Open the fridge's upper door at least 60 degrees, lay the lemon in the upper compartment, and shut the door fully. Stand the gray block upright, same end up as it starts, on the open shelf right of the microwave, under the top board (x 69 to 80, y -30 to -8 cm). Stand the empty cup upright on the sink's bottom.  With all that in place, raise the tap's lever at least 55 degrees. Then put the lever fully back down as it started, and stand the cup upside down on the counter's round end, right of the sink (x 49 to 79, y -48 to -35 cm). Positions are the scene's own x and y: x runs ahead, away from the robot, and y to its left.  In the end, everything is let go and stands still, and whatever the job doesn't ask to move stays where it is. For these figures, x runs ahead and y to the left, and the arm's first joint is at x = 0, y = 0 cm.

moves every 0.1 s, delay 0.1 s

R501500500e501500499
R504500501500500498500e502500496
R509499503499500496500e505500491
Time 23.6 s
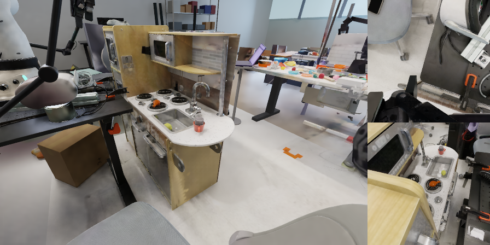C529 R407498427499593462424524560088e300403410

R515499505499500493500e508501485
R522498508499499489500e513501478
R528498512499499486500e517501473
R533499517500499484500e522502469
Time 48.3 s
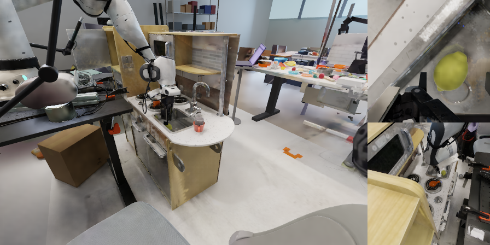C529 R475618460496599489521512597067e399468475

R506523500
R506524500
R505524500
R505521500
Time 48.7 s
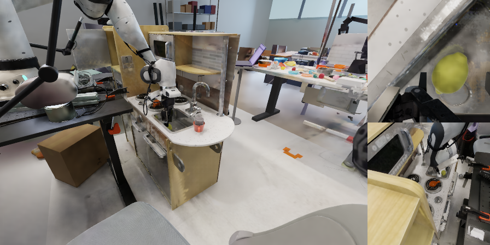C529 R475620460496599488521512597067e400470475

R505518500
R505516500499501498460
R505514500499501498460
R504513500499501498460
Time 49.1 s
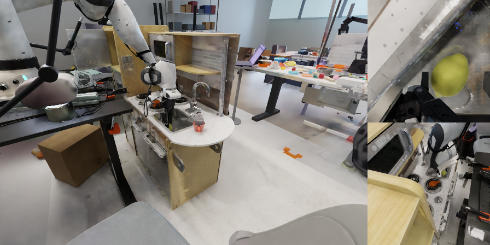C529 R476623460496599488522512597059e400472474

R503510499499500499460
R502505499499500499460
R500502500500500500462
R499503500500500500464
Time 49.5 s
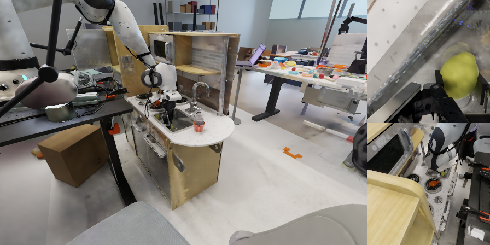C529 R477625460497599488522513597037e400475474

R498503500500500500464
R498502500500500500464
R498502500
R498502500
R498502500
R498502500
R498502500
R498502500
R498502500
R498502500
R498502500
R498502500
R498502500
R498502500
R498496500
R498490500
R497471500
R495452501
R492434501
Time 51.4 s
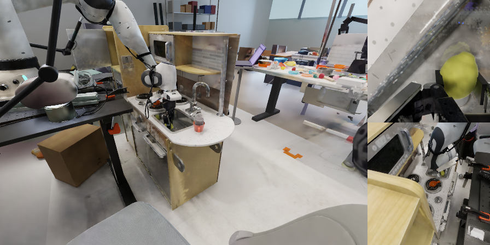C529 R477624460498599488523512597036e400473474

R488420500
R478417505503500503490
R468420509506501505490
R454427517513502506490
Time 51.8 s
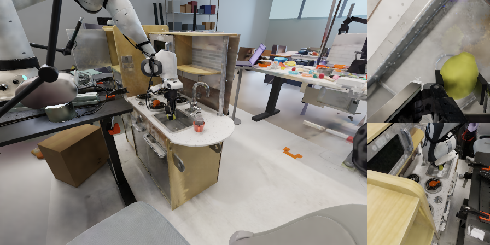C529 R480608462502599489524511597036e398462475

R457446513512501506490
R450450520517502507490
R446452527522503507490
R442449534526503506490
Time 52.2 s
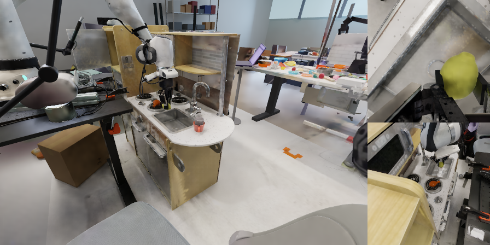C529 R473595467499600498527502596036e395446472

R441444537529504506490
R453451527522502504490
R453450527523502504490
R450449531525502504490
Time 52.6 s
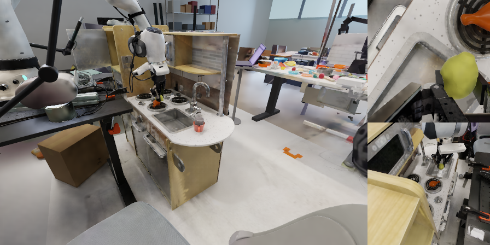C529 R463586476496598520532482593036e393433463

R445447536528503504490
R441445538528503504490
R440443538528504504490
R452454527521502502490
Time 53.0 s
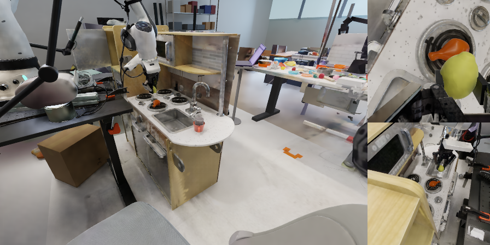C529 R452576486494590543538463584036e389423456

R455458524518501502490
R456462523516501503490
R455464525516502503490
R453465526516502503490
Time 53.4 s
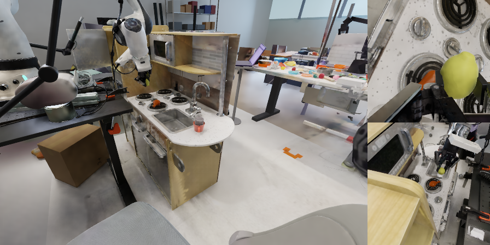C529 R442568493492582556543452577036e385417451

R451464526516502504490
R452465525515502504490
R451465525514502504490
R451466525513502504490
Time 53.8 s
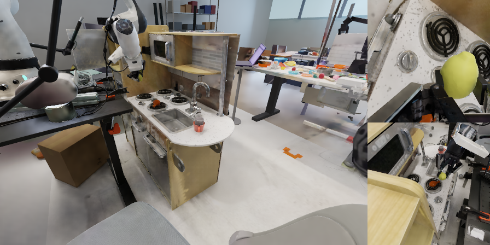C529 R430563501489575565548446569036e381413449

R450467525513502505490
R449469524512502505490
R449471524511502505490
R448472524510502506490
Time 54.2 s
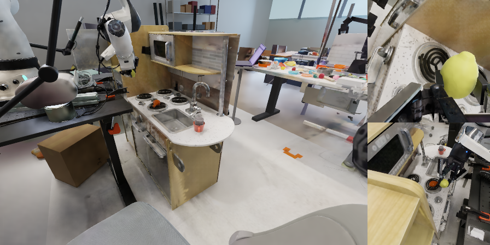C529 R418559509485568572553444564036e377410449

R459475518508502504490
R459476518507502504490
R458475519507502505490
R453474523508502506490
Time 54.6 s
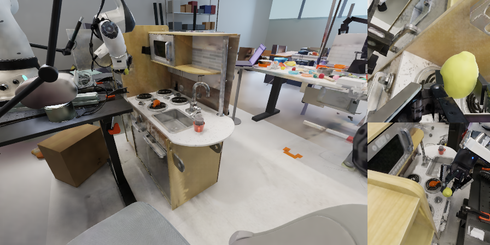C529 R407556514482563575557444560036e373408449

R461476518507502505490
R460476518507503506490
R459475519507503507490
R454475522507504508490
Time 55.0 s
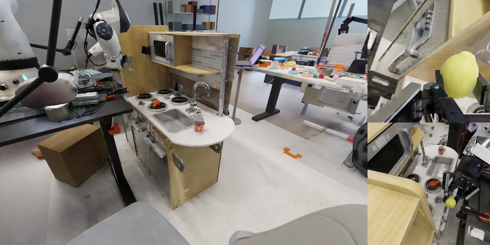C529 R397554520479559578561446558036e371406451

R462477518506503506490
R461477519506503506490
R460476520507503507490
R456475523507504508490
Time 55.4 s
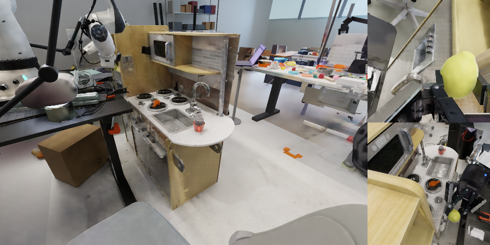C529 R386552526476555580565448555036e368406452

R465478517506503506490
R466478520506503507490
R468478524507504508490
R468478526507504509490
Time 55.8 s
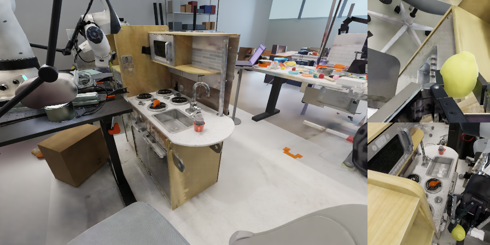C529 R376550533473550582569451553036e366405454

R467481531506504510490
R468484535506504511490
R473487534506504510490
R477491539506505511490
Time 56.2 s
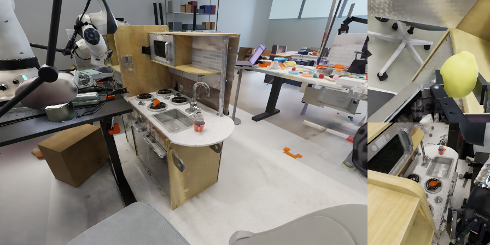C529 R367546541470544585575456550036e364406457

R480493543506505512490
R485495539505505511490
R490498543505507510490
R496500546505510510490
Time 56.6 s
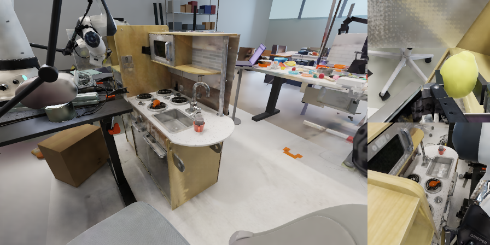C529 R361545552468538587580462546036e365408461

R499500536505509508490
R507503536504512506490
R516506537504516505490
R516504530503514503490
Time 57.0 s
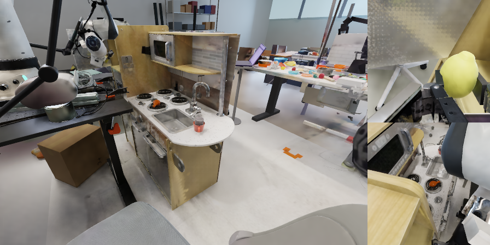C529 R361546563473534590587468538036e368413467

R520507531503515501490
R524510532502517499490
R523509527501515498490
R522511527501515497490
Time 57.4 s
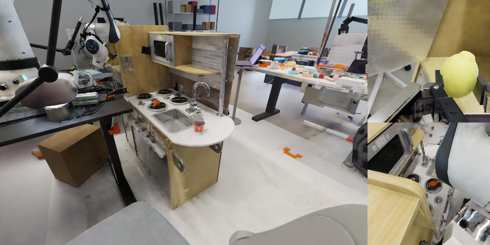C529 R367548572486531594593471523036e371417471

R522511524500514497490
R521511523499513497490
R519510520499511497490
R513506514499508497490
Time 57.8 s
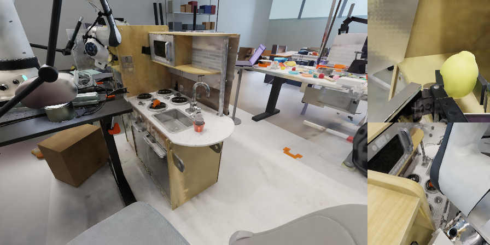C529 R373551579498531595595472511036e372421475

R510508509499505497490
R508509506499503496490e506509504
R508509504499502496490e507509504
R508507503499502496490
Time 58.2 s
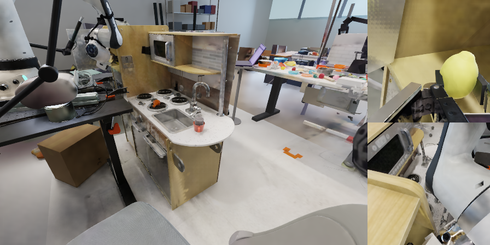C529 R375554583502531595596472507036e373424477

R508507503499502496490
R508507503500502496490
R506505502500502496490
R506505501500502497490
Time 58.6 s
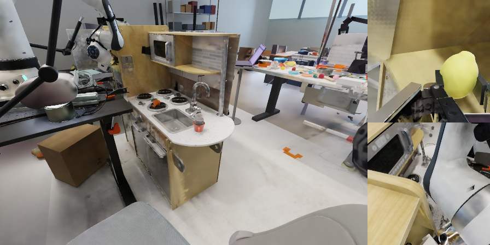C529 R376556584502531595596472507036e375427478

R506505501500501497490
R506502500500501496490
R506501500500501496490
R505499499500501496519e503500497
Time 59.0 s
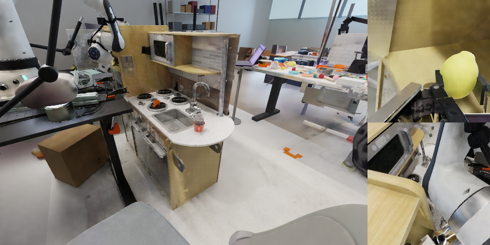C529 R376558585503531595596473506036e376429479

R505498498500501496519e502499497
R504498498500501496519
R504499497499501496512
R502499498
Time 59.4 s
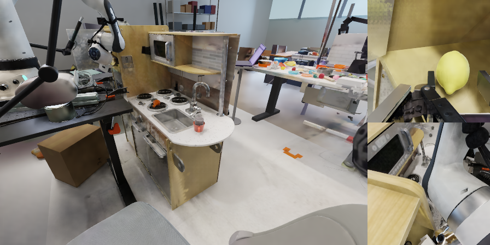C529 R377558585503531595596471506054e377429479

R501499498
R500498498
R500498498
R500498498
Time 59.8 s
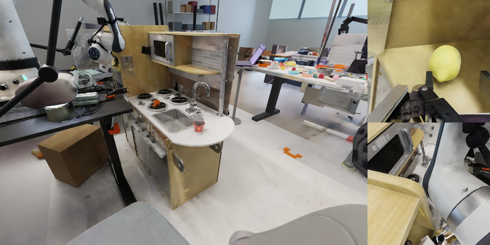C529 R377558585504531595595469506056e377429479

R500498498
R500498498
R499498498
R499498498
R499498499
R500497499
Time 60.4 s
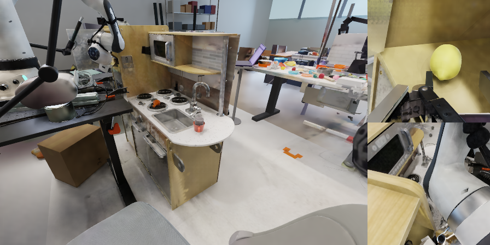C529 R377558585505532595595469506056e377429479

R500497499
R500498500
hold
hold
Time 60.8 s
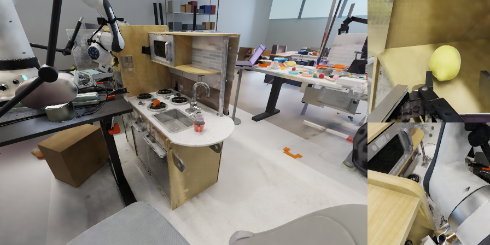C529 R377558584505532595595469506056e377428478

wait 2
R491495489501493499500
R481490478501487497500
R479488475501485496500
R477483469502483495500
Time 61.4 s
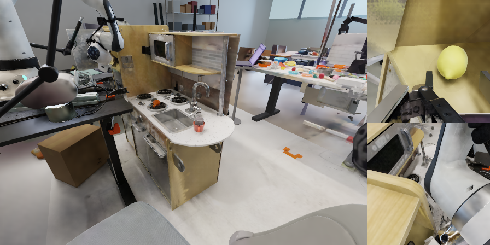C529 R374557582499532595594467512056e376427477

R475479466502480495500
R476480470503482496500
R477478467502481496500
R476476464502480496500
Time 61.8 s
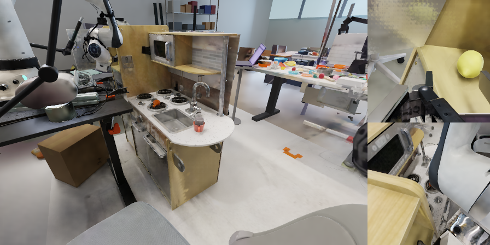C529 R367554573485534593587461529056e375421473

R480479469501483497500
R485477465499483497486
R488475461497482496486
R492478467497485496490
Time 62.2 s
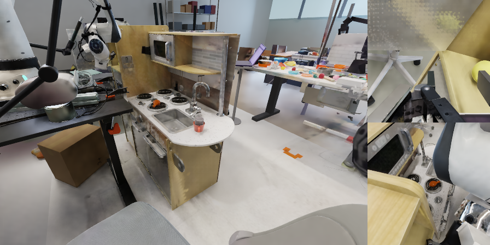C529 R362550563470536588578456544048e371415468

R498478463495485495485
R500479460492483493486
R500482464492485494487
R503479462491485493481
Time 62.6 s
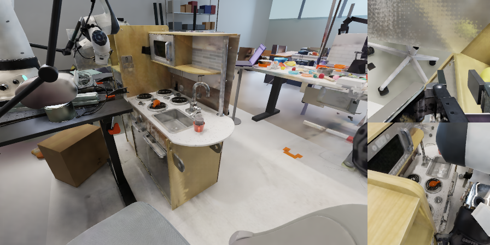C529 R361545553459542581567454558029e366408461

R502478459490484492486
R501481465491486493489
R503474469489486491485
R503468472487485489488
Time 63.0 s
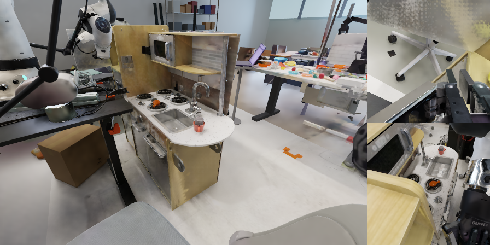C529 R362540543452552570554454571013e357402454

R504456482485484487488
R505446492483485484500
R504436505482487482500
R503430517481489480500
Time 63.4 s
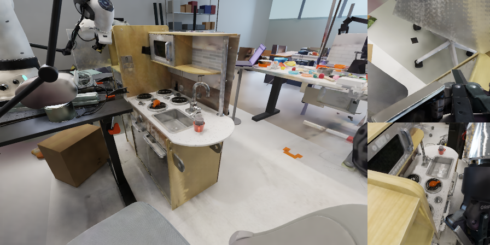C529 R364529537449567554536459584000e345396445

R504427525481490480500
R505428528481490480500
R501435529482490480500
R497443529483490481500
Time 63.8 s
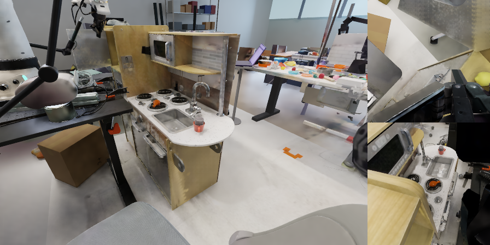C529 R365508543461585535518469593000e330394436

R488459531484491481500
R480471532485491481500
R483484525489494486500
R479491526490494487500
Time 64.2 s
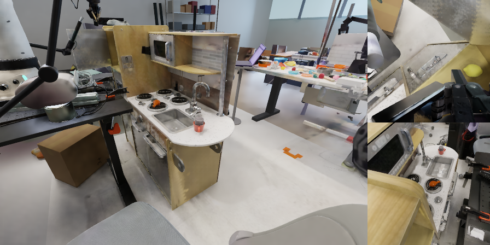C529 R361495552479596521504480598000e325394435

R478496527491494486500
R481498526491494488500
R476498531492494487500
R473497534492494486500
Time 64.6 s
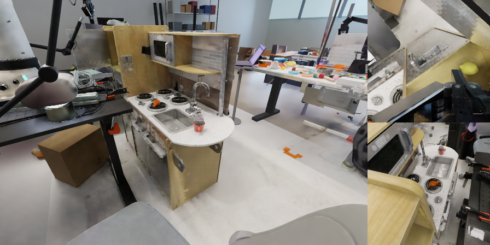C529 R353493557495599513495486599000e324395438

R477497531492495488500
R473498533494496493500
R471500535495498496500
R470501537496499498500
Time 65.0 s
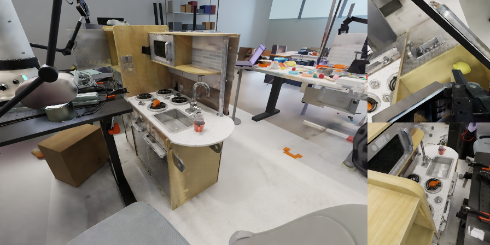C529 R344492564508599509488492599000e327395443

R479502530496500500500
R477507531497500501500
R477511532497500502500
R477512530497501502500
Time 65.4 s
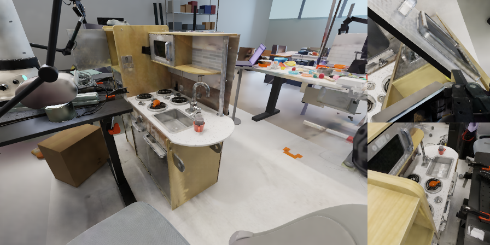C529 R335493570511599508487494599000e333396449

R484524523497501502500
R495536516497501501500
R503537511
R517534504499497497500
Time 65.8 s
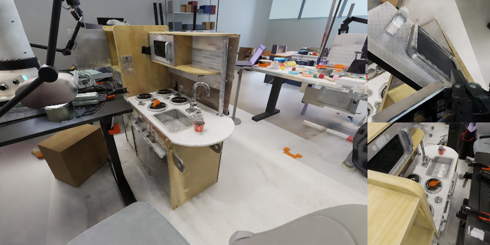C529 R328499574510599506487496599000e338399456

R529530496500494492500
R527521495500494492500
R533512490500492488500
R539504487501489485500
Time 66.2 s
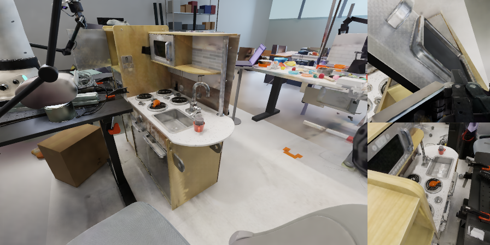C529 R333508572515599504483498599000e340400458

R539500487501489485500
R544498486500486482500
R549497487500484479500
R551497493500482477500
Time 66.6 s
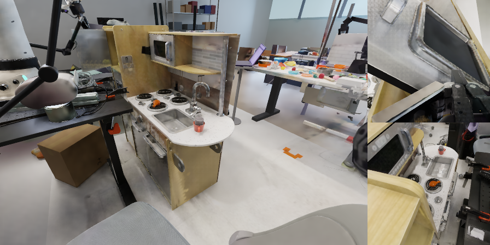C529 R342509568528596507473501596000e338398455

R551497498499481476500
R549497503499481476500
R546497507499481477500
R533498507500487484500
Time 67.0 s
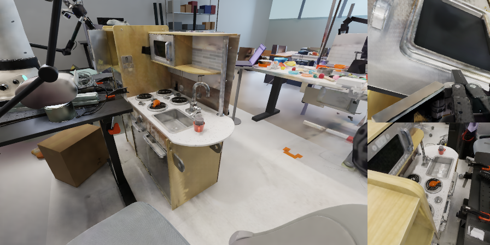C529 R355509567548587512458510590000e336398453

R526498510500492490500
R521498513501496495500
R521499515501498497500
R522500516
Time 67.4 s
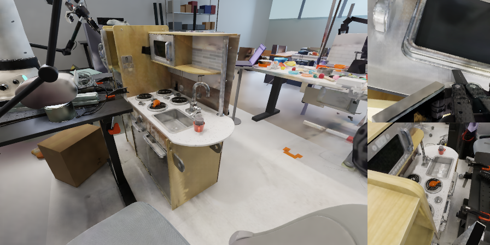C529 R362509567556581516453516587000e337398453

R519501516
R518501518
R516502519
R516503520
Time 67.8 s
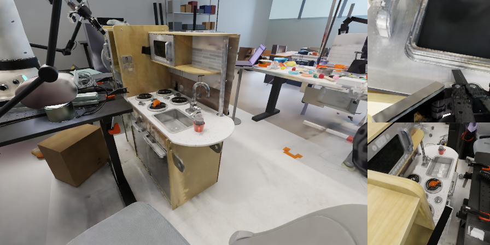C529 R365508568557580516453516587000e338398453

R514503519
R514503519
R514503519
R513503519
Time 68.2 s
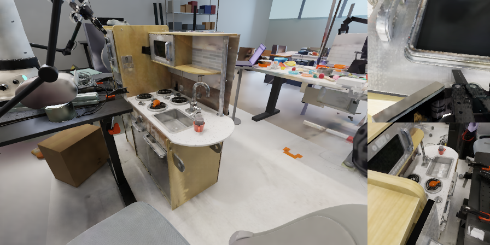C529 R367508569557580516454516587000e339398454

R512503517
R511503516
R510503515
R509503514
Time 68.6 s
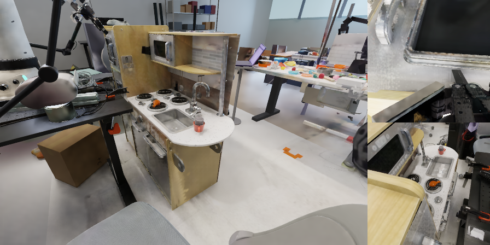C529 R368508570557580516454515587000e340399455

R509502514
R508503512
R507502510
R508499508
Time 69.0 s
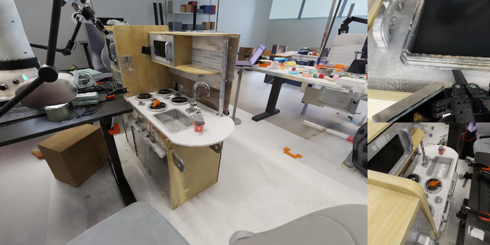C529 R368509572557581517452516586000e341399456

R509497507
R509496507
R510496507
R500490500
R490483493
R485471488499499503500
R481460483498498505500
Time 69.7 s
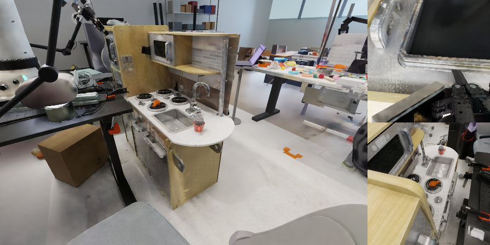C529 R368509572556581517452516586000e340399456

R485445480495496511500
R492435478493494515500
R504438470492491516514
R514446461492489515509
